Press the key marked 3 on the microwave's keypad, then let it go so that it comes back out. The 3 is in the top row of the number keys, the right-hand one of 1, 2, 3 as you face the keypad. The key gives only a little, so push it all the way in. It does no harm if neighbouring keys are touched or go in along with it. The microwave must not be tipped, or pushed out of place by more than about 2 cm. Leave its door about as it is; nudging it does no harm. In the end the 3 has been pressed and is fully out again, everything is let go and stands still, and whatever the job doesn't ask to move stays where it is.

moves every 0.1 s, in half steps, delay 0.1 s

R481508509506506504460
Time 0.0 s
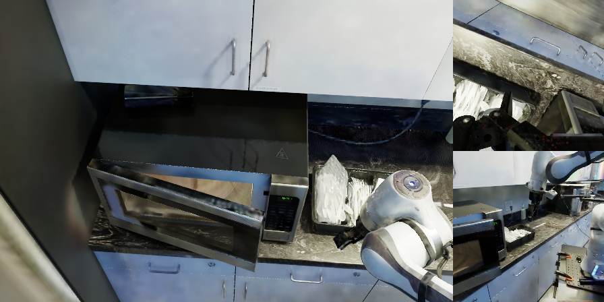C552 R585759380496599513406501465088e640671265

R465518520511512511460
R440530532519520517460
R423538537521526521460
R428536531519524519460
R426538533519526521460
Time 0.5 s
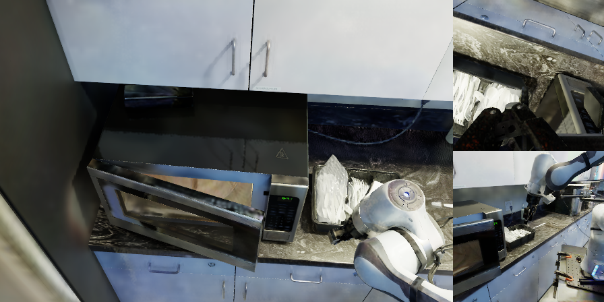C552 R577763385490597524404496474048e638670268

R421536537520528523460
R431532533519526521462
R431536537519526521471
R431536541521528521480
R439532540519526519490
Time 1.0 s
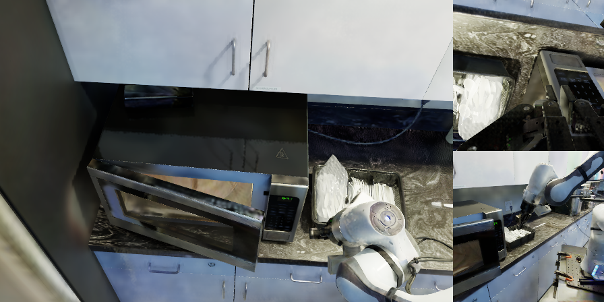C552 R563769391482591539402486487002e631667274

R435536542519526519500
R435536544521526520500
R439532542521524520500
R443530538517520517500
R451524535513518517500
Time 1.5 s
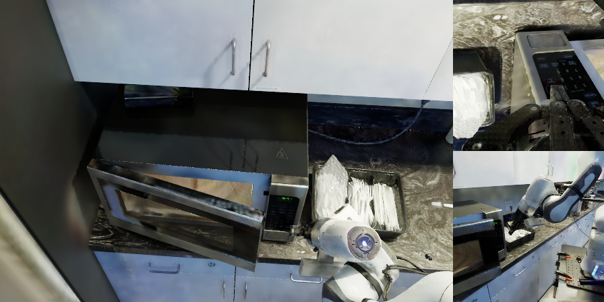C552 R552776397479583553403476499000e618667281

R458514533511514515500
R462508531511512513500
R468502526509510509500
R472500522508508507500
R479496521508508505500
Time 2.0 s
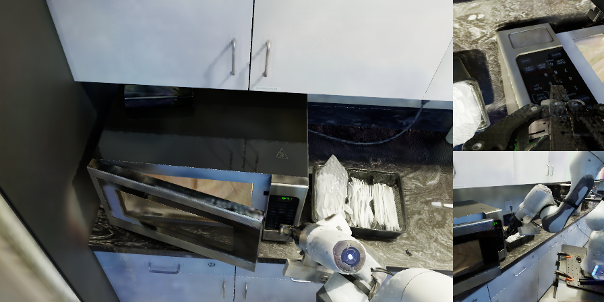C552 R545780400477578558405469505000e606668285

R480494523510508505500
R482494523510508505500
R484494521510508505500
R489492517508506503500
R493490516508506501500
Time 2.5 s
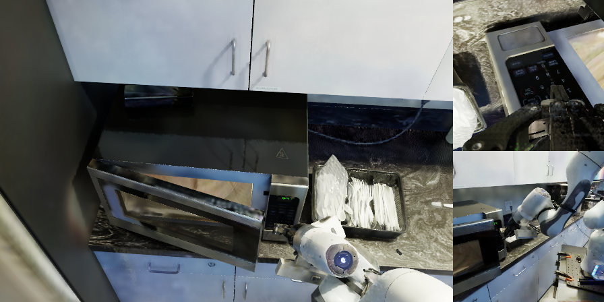C552 R542781402477576560406466507000e601670286

R497488514506504500500
R497486514506504500500
R497486512506502500500
R497488512506502500500
R497490510
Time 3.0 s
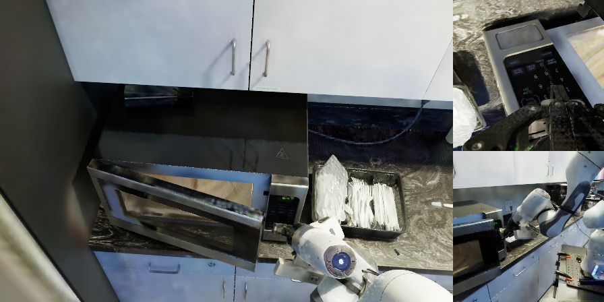C552 R542780402477575562406466507000e599671285

R499494508
R500496504
hold
hold
hold
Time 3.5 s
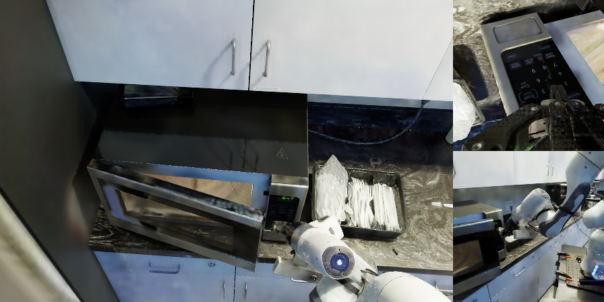C552 R542779403478574563406466507000e597672285

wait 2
R500510502
R498518506
R499528514
R499532520
R498528524
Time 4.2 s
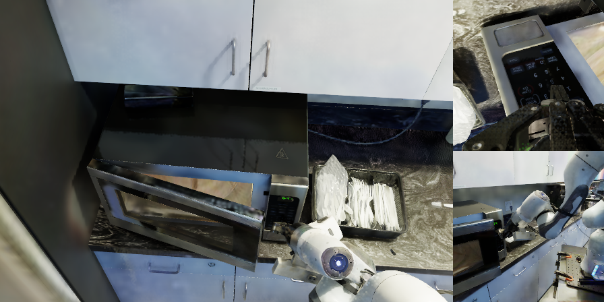C552 R542783404478574563406466507000e595672287

R498520528
R496508526
R496500522
R495496518
R493496516
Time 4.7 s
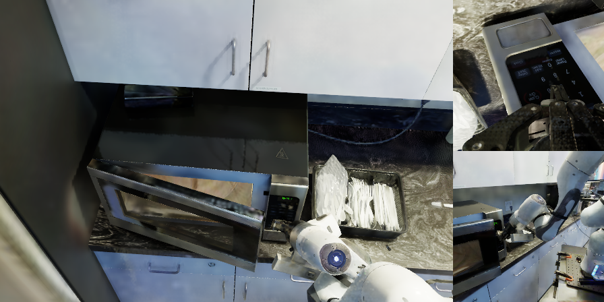C552 R543786408478575563406466509000e592674292

R495494516
R495492518
R497490520
R497488520
R497488518
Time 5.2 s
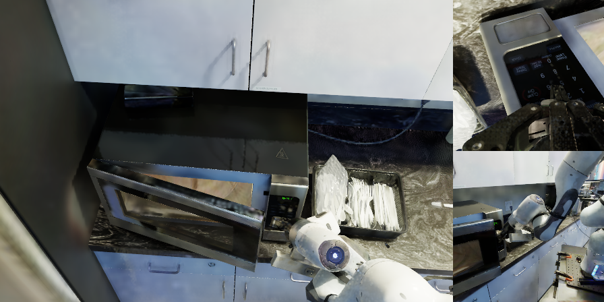C552 R542786410478575563407465509000e591674293

R499488516
R499486516
R499486516
R499486516
R499486516
R499486516
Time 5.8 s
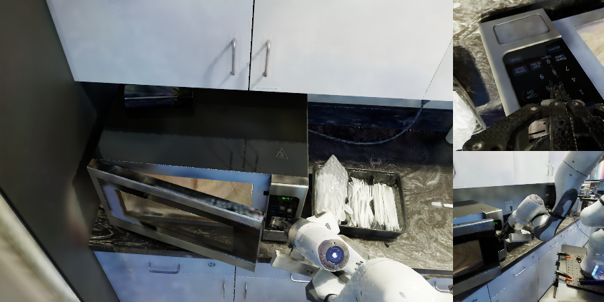C552 R542786410478575563407465509000e591674293

R499486516
R498484496
R496480474
R504468448
R515464423
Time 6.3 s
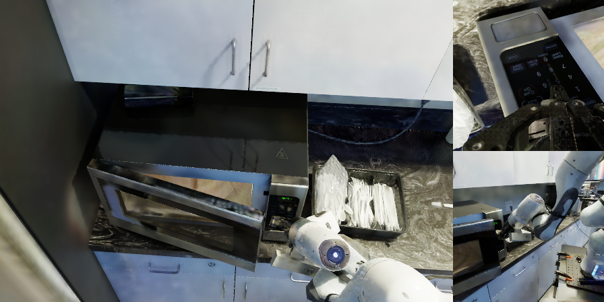C552 R541783409477574564407465507000e594673291

R522474419
R536466410496502498540
R553454405496502496540
R560442410498502496540e615494378
R560438410498500496540e625502376
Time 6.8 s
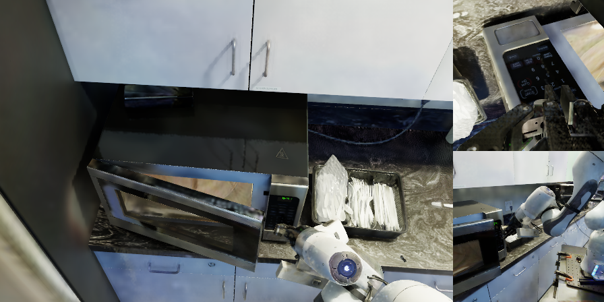C552 R545774397476574563407464508021e605671277

R552450423498500496540
R542466439498500496540
R535488458498500494540
R530504472496500494540
R525516480496500494532
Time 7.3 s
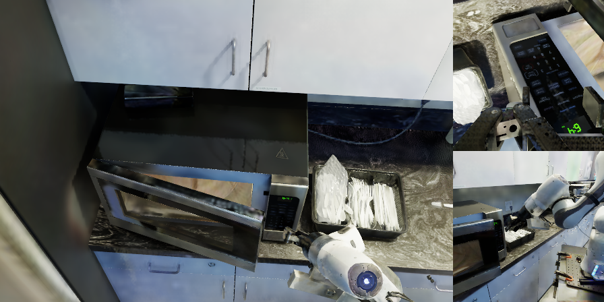C552 R549764389477573565407463507064e618671264

R521520483494498496524
R517522485494498496515
R515520485494498496506
R511518487494498496500
R507512488
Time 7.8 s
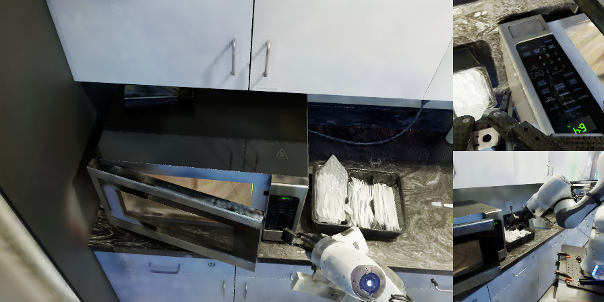C552 R551766388477574564407465508088e619671262

R504506494
hold
hold
hold
hold
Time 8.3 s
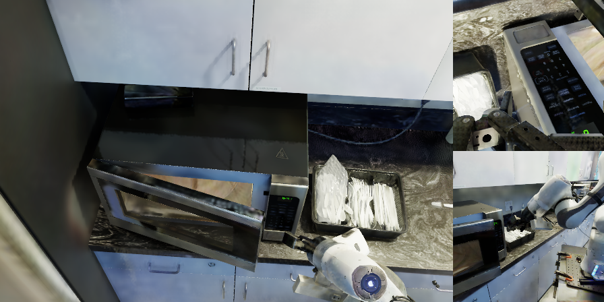C552 R552767387478575562406466507088e620671262

hold
hold
hold
hold
hold
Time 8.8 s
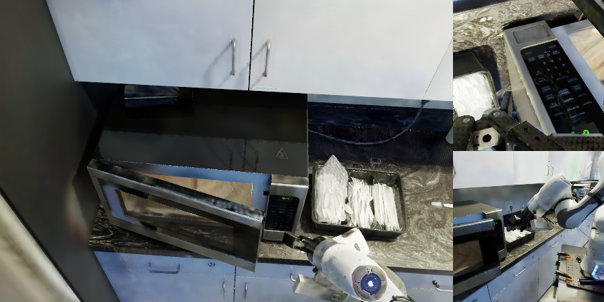C552 R552767387478575562406466507088e620671262

hold
hold
hold
hold
hold
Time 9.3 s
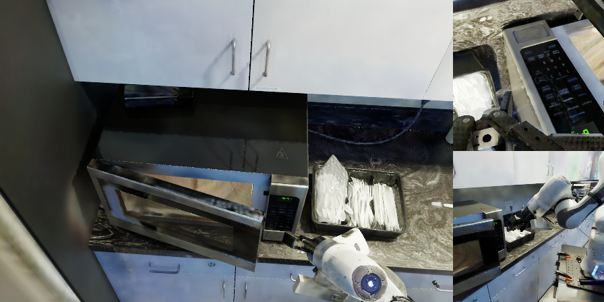C552 R552767387478575563406466507088e620671262

done
